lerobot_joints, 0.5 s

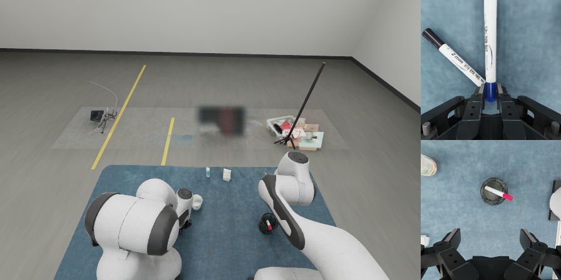R joints 1 -41 -1 -154 0 112 46, 326 -249 306, -1 0 -100, -100 1 1, 85. L joints 32 -2 -45 -171 14 158 -79, 257 206 33, -16 15 -97, 14 -97 -17, 15. Camera -81 51 1124, 69 1 -72, 5 -100 3
{"right_j1.pos": 0.7, "right_j2.pos": -40.6, "right_j3.pos": -1.0, "right_j4.pos": -153.8, "right_j5.pos": -0.4, "right_j6.pos": 112.4, "right_j7.pos": 46.0, "right_grip.pos": 100, "left_j1.pos": 32.3, "left_j2.pos": -2.1, "left_j3.pos": -44.7, "left_j4.pos": -171.0, "left_j5.pos": 13.6, "left_j6.pos": 158.0, "left_j7.pos": -79.0, "left_grip.pos": 17}

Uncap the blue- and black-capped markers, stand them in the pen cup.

{"right_j1.pos": 2.1, "right_j2.pos": -37.5, "right_j3.pos": -3.7, "right_j4.pos": -152.5, "right_j5.pos": 3.2, "right_j6.pos": 112.8, "right_j7.pos": 41.9, "right_grip.pos": 91, "left_j1.pos": 18.9, "left_j2.pos": -22.7, "left_j3.pos": -39.6, "left_j4.pos": -170.9, "left_j5.pos": -14.0, "left_j6.pos": 140.3, "left_j7.pos": -58.7, "left_grip.pos": 0}
